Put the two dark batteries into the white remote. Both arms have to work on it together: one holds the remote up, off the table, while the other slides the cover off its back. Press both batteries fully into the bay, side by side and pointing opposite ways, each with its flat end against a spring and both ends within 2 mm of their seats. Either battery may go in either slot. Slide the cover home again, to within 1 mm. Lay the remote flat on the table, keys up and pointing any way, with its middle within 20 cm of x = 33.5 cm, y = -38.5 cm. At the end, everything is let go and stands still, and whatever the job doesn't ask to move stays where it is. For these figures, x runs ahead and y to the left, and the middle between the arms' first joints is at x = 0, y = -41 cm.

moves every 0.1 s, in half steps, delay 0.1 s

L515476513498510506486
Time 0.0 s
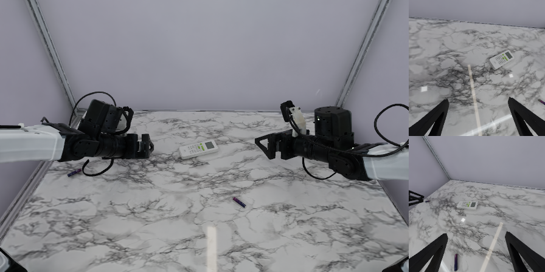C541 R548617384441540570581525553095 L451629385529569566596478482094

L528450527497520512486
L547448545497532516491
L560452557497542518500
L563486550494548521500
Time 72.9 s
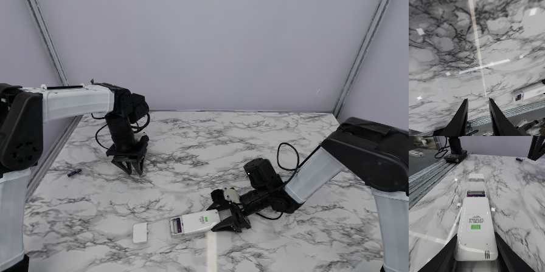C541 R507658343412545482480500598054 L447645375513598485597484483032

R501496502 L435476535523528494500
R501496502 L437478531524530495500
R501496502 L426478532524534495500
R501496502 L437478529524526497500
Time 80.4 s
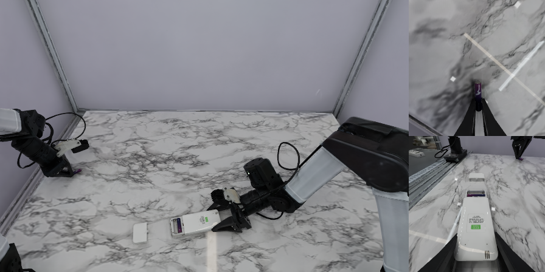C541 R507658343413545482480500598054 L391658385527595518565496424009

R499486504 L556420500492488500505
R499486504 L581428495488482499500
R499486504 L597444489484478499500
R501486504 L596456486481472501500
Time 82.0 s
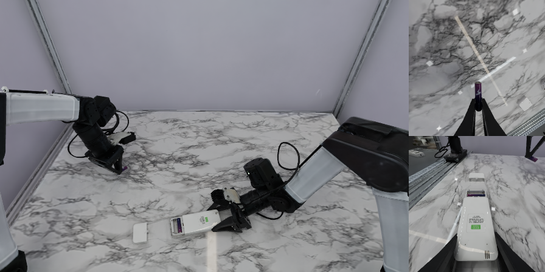C541 R507658343413546482480501598054 L436648378524597500585479452009

R499486504 L565478469492466514500
R499486504 L554478474494472513500
R499486504 L553484468494472515500
R499486504 L550486465493468517500
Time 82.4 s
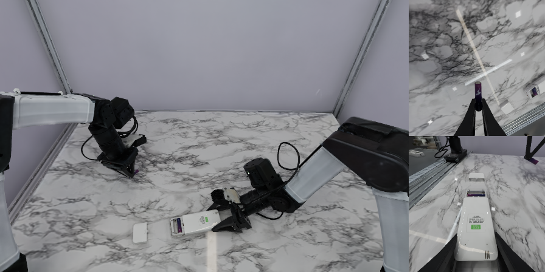C541 R507658343413546482480501598054 L446647373522598498590479462009

R499486504 L560486459494464519500
R499486504 L551488467495472515500
R499486504 L549492460497470516500
R499486504 L543496459497468518500
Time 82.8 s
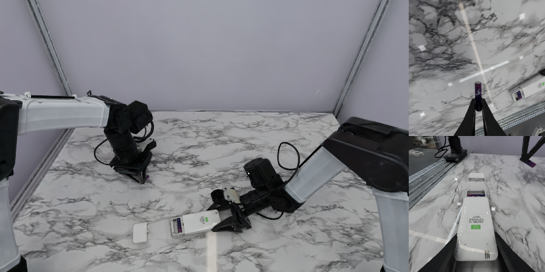C541 R507658343413546482480501598054 L456646366518598496594481472009

R499486504 L552496451496464520500
R499486504 L543494459499472518500
R498486506 L542494456499470518500
R498486506 L538492455501466519500
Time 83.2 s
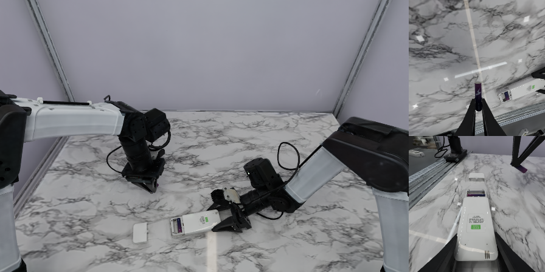C541 R507658343413546482480501598054 L465646359515599494597485483009

R499486504 L545494447503464520500
R499486504 L536494454503472518500
R499486504 L534494449505470518500
R498486506 L530494448507466519500
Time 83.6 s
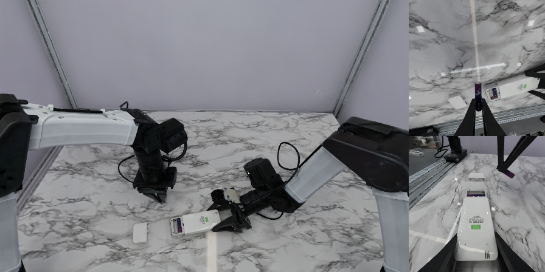C541 R507658343413546482480501598054 L473646350511599493599489494009

R499486504 L530494446509464519500
R499486504 L529496452508470517500
R499486504 L520500460508474515500
R499484504 L508506471511474514500
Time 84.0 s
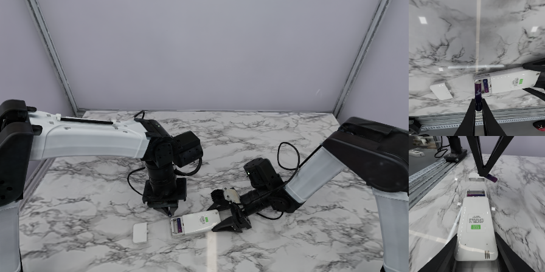C541 R507658343413546482480501598054 L480647340507600494600494505009

R499486504 L504508478511476514500
R499486504 L502508480511480512500
R499486504 L502510480511486512500
R498486506 L498512485511488512500
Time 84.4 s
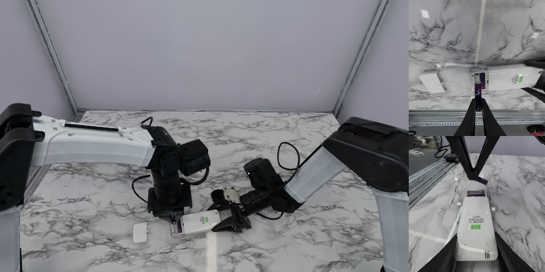C541 R507658343413546482480501598054 L482647336505600495599496514009

R499486504 L495514488511488512500
R498486506 L495516488509490511500
R496488505 L493516488509490511500
R496488505 L491514489509492511500
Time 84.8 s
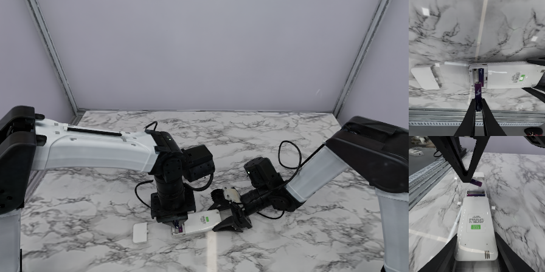C541 R508658343414547483481501598054 L484648334504600496598496518009

R494490505 L490512493509492511500
R495490503 L486510498509494511500
R495492503 L485508500509496511500
R495492503 L485508502509498511500
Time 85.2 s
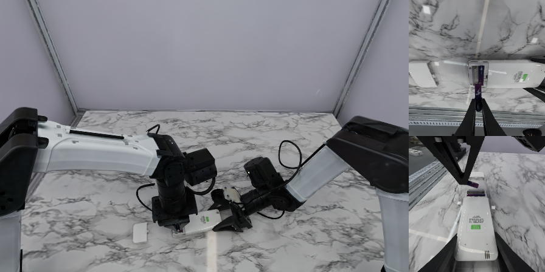C541 R508658343414547483481501598054 L485649332504600495598497521009

R497492503 L485508502509498511500
R497492503 L487506500508498509500
R497492503 L489504501506498508500
R495492503 L491502502
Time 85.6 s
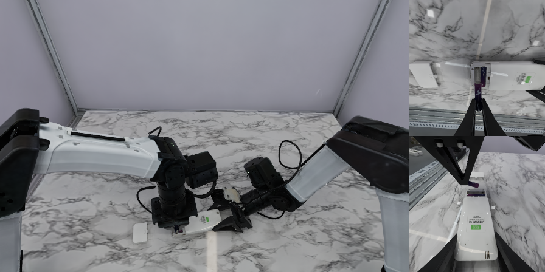C541 R508658343414547483481501598054 L484650332501600499598499521009

R496492501 L495500503
R496492501 L496500499
R498492501
R498492501 L497498497
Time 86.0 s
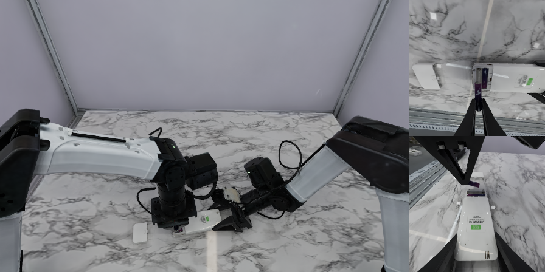C541 R508658343414547484482501598054 L483650333500600501598500522009

R498492501 L497500497
R496492499
R496492499
R496494499
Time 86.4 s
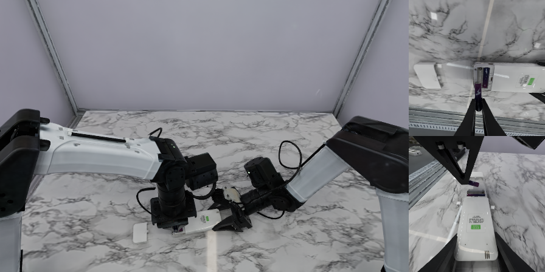C541 R508658343413548484482501598054 L483650332499600500598501522009

R498494501
R498494501
R498494501
R496494499
R496494499
R498494501
R498494501
R498494501
R498494501
R498500501
R498504501
R498504499
R498506499
R499508498
R501508498
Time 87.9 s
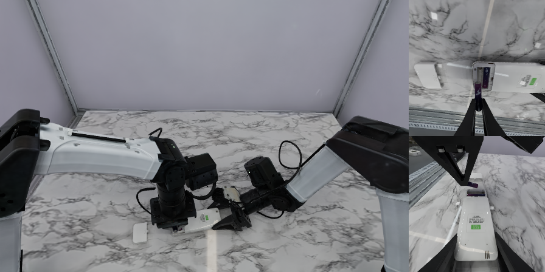C541 R508657344413547485482499598054 L483650332499600500598501522009

R501508498
R501510496
R501510496
R501510496
R501510496
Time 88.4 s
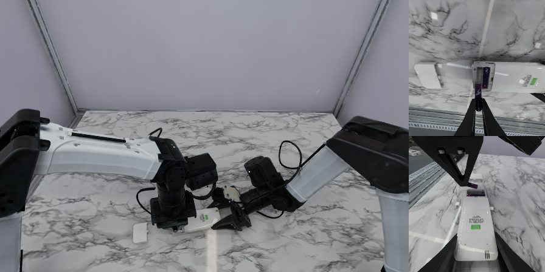C541 R507657344413546485482499598054 L483650332499600500598501522009

R501510496
R501508496
R501504498
hold
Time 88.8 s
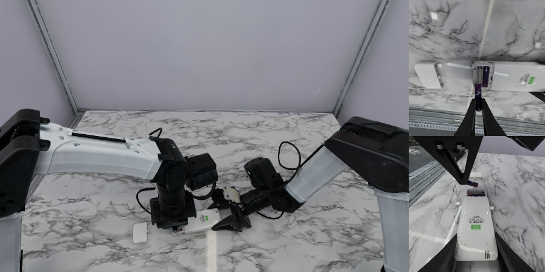C541 R508658344413547485482499598054 L483650332499600500598501522009

hold
L503510505499502498500
L506520508497504497500
L508520509
L508520509
L505516512
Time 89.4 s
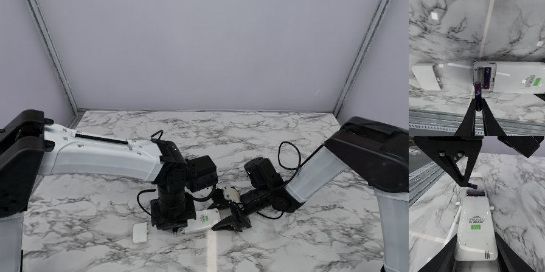C541 R508658344413547485482500598054 L482652332498600499598502520009

L501512511
L500510513
L502510515503500497500
L501512519
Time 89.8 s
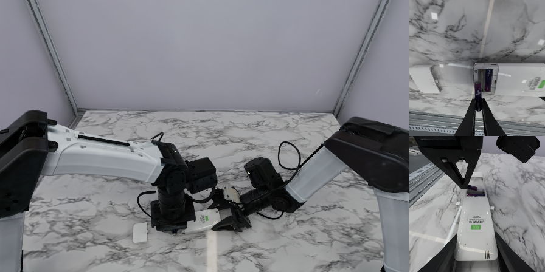C541 R508658344413547484482500598054 L482653332498600499598503519009

L502512521
L501512525
L500512527505498497500
L499510525506498500500
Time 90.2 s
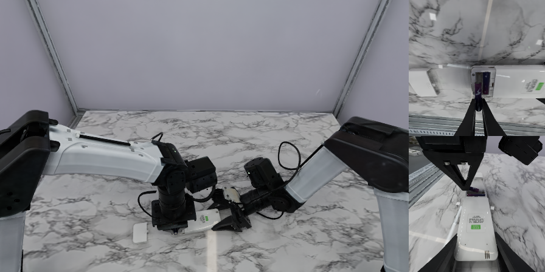C541 R508658344413547484482500598054 L483654333499600499598501518009

L498508520506498500500
L499506518
L499506518
L497504518
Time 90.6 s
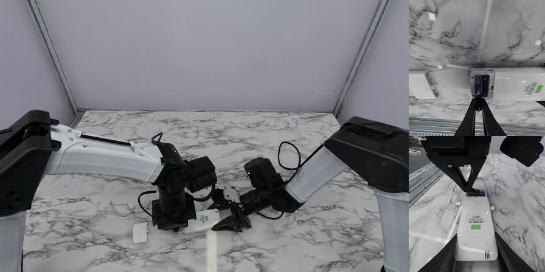C541 R508658344413547484482500598054 L483654334500600500598500519009

L497504518
L497504516
L499504512
L500502506
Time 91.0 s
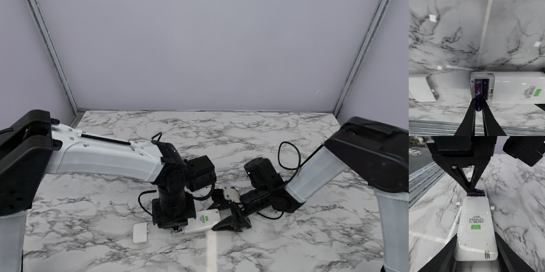C541 R508658344413547484482500598054 L483655335500600501598500519009

hold
hold
hold
L500500500500500500514
L500500500500500500511
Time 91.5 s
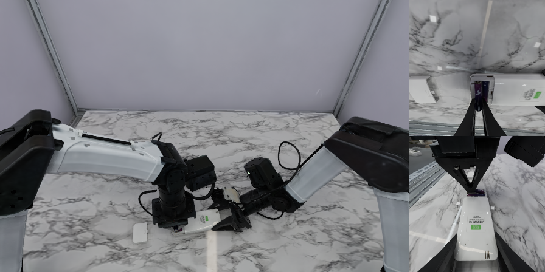C541 R508658344413547484482500598054 L483655336499600502598500519010

L500500500500500500508
hold
L502494492510500503500
L504488487520500504500
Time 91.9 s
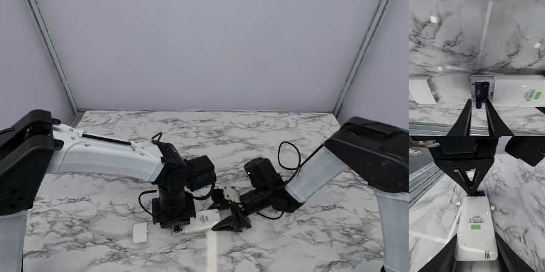C541 R508658344413547484482500598054 L482655336499600503598501519020

L506484479530500505500
L512476474534500504500
L516470480528498498500
L514472487518496495500
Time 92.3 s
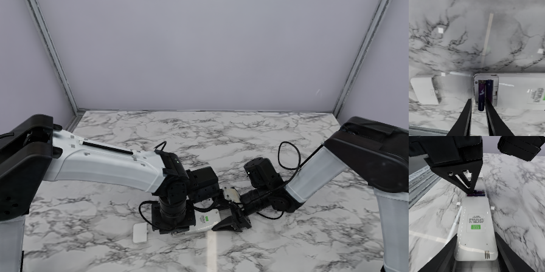C541 R508658343413547484482501598054 L482656334493599514598505517020

L511472497511494491500
L508472500507494492500
L511472499507496492500
L511472499505496491500
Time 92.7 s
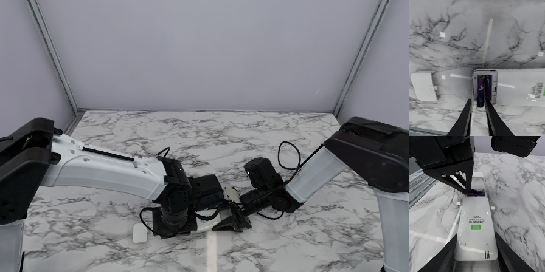C541 R508658343413547484482501598054 L482656333492598518598505518020

L511474499505498491500
L507482498504498495500
L505492497
L503502497
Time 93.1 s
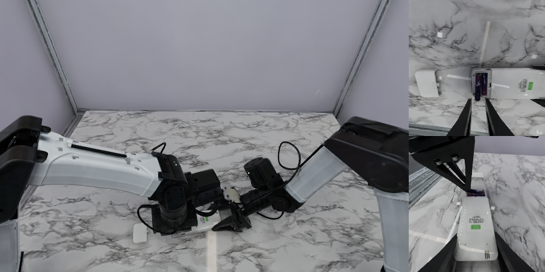C541 R508658343413547484482501598054 L483652333496598521598500520020

L501504498
L500504500
hold
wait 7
L501504496498500501495
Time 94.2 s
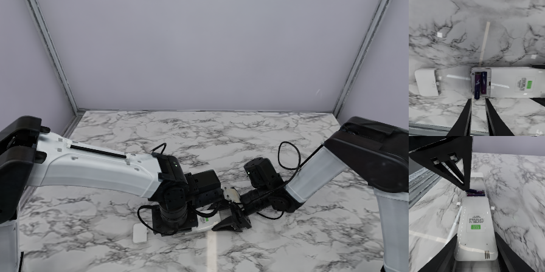C541 R508658343413547484482501598054 L483652333496598521598500520020

L502504492498500499495
L502508494498500499491
L502512494498500499492
L499518498498500499494
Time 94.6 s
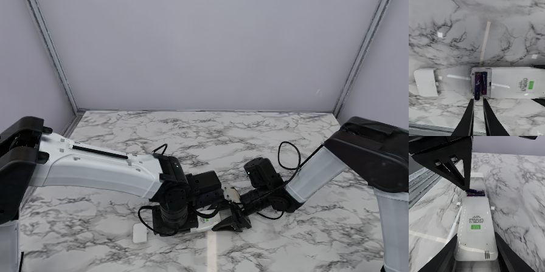C541 R508658343413547484482501598054 L483653333495598520598501520011

L498524501
L499520502
L496522505
L493522508
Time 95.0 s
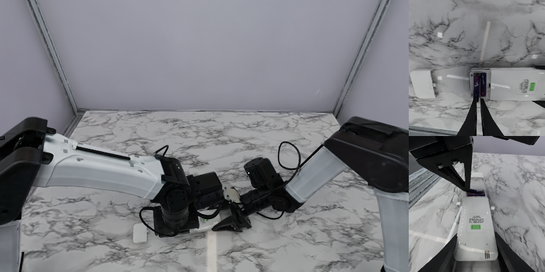C541 R508658343413547484482501598054 L484654333495598521598501520005

L491522508
L488526511
L485528516
L483528514
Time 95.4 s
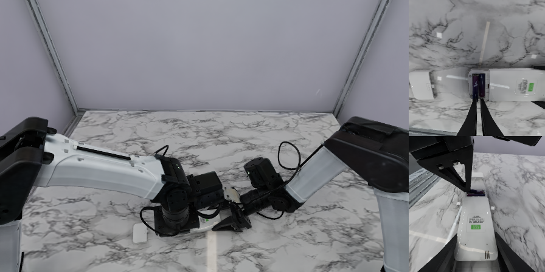C541 R508658343413547484482500598054 L484654334496598521598500519005

L485528510
L485528508
L485526508
L485528508
